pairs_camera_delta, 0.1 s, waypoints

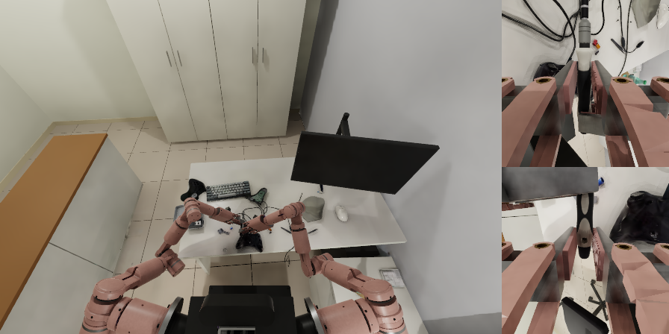R -43 338 1093, -63 45 64, 77 45 44, 15. L -52 302 1126, 66 43 62, 75 -37 -55, 15. Camera 1205, -1 -64 -77

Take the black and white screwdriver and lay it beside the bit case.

R: position x=+1 y=+1 z=+0 rotation rx=-0.1 ry=+0.0 rz=-0.1 grip=+17 | L: position x=+0 y=+0 z=+0 rotation rx=-0.1 ry=-0.1 rz=+0.1 grip=-10
